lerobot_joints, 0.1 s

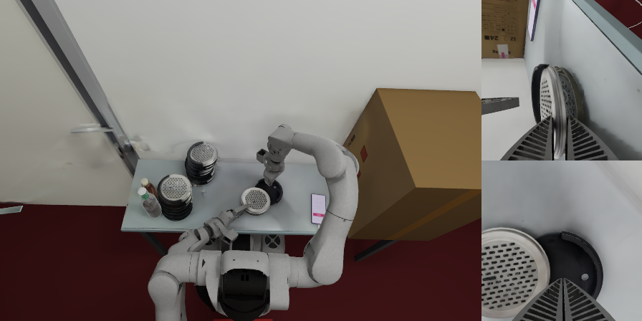R joints 46 -15 -144 -92 129 -57 6, 472 -126 83, 0 0 -100, 73 -68 0, 0. L joints 128 0 -6 -141 78 -49 -34, 354 -12 39, 64 -66 -40, -28 29 -92, 16. Camera -152 25 1295, 53 0 -85, 4 -100 3
{"right_j1.pos": 45.8, "right_j2.pos": -15.3, "right_j3.pos": -144.5, "right_j4.pos": -92.3, "right_j5.pos": 129.2, "right_j6.pos": -56.7, "right_j7.pos": 5.6, "right_grip.pos": 0, "left_j1.pos": 128.3, "left_j2.pos": -0.4, "left_j3.pos": -5.9, "left_j4.pos": -141.0, "left_j5.pos": 77.7, "left_j6.pos": -49.3, "left_j7.pos": -34.5, "left_grip.pos": 13}

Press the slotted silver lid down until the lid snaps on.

{"right_j1.pos": 45.8, "right_j2.pos": -15.3, "right_j3.pos": -144.5, "right_j4.pos": -92.3, "right_j5.pos": 129.2, "right_j6.pos": -56.7, "right_j7.pos": 5.6, "right_grip.pos": 0, "left_j1.pos": 128.2, "left_j2.pos": -0.4, "left_j3.pos": -5.9, "left_j4.pos": -141.0, "left_j5.pos": 77.7, "left_j6.pos": -49.4, "left_j7.pos": -34.3, "left_grip.pos": 0}
